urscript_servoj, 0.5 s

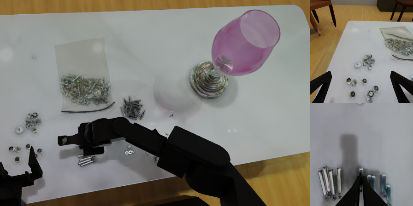R joints -57 -11 77 -42 -44 36 51, 455 195 20, 1 40 -92, 100 0 1, 5. L joints -4 -21 18 105 26 -8 -38, 438 381 125, 93 1 -36, 2 -100 2, 99. Camera 306 137 920, 27 -22 -94, -18 -97 18
servoj([-0.9971, -0.1981, 1.3412, -0.7295, -0.7751, 0.6342, 0.8939]) # right
rq_move(243) # right
servoj([-0.0713, -0.3708, 0.3106, 1.8287, 0.4521, -0.1475, -0.6604]) # left
rq_move(2) # left

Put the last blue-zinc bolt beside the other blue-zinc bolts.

servoj([-0.9909, -0.2006, 1.3431, -0.7250, -0.7751, 0.6341, 0.8940]) # right
rq_move(255) # right
rq_move(3) # left
